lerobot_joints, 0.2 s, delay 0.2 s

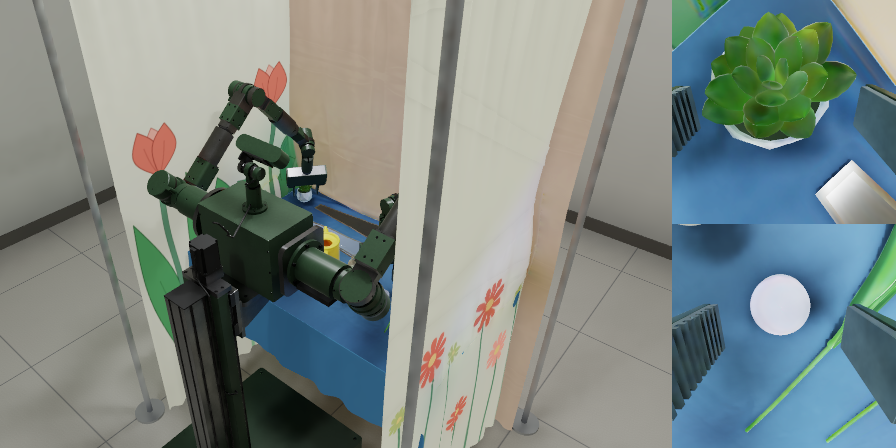R joints 35 89 -48 -104 126 43 17, 349 -185 71, 1 0 -100, 82 -58 1, 63. L joints -41 90 89 -89 46 -31 92, 618 403 50, 30 36 -88, 77 -64 0, 86. Camera -865 -1010 1289, 63 53 -56, 64 -76 0
{"right_j1.pos": 34.8, "right_j2.pos": 89.2, "right_j3.pos": -48.2, "right_j4.pos": -103.9, "right_j5.pos": 125.5, "right_j6.pos": 43.1, "right_j7.pos": 17.0, "right_grip.pos": 73, "left_j1.pos": -40.9, "left_j2.pos": 90.0, "left_j3.pos": 89.2, "left_j4.pos": -89.1, "left_j5.pos": 46.1, "left_j6.pos": -31.4, "left_j7.pos": 91.9, "left_grip.pos": 100}

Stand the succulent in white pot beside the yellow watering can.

{"right_j1.pos": 34.8, "right_j2.pos": 89.2, "right_j3.pos": -48.2, "right_j4.pos": -103.9, "right_j5.pos": 125.5, "right_j6.pos": 43.1, "right_j7.pos": 17.0, "right_grip.pos": 72, "left_j1.pos": -38.3, "left_j2.pos": 89.9, "left_j3.pos": 90.2, "left_j4.pos": -87.4, "left_j5.pos": 46.6, "left_j6.pos": -30.1, "left_j7.pos": 91.7, "left_grip.pos": 92}
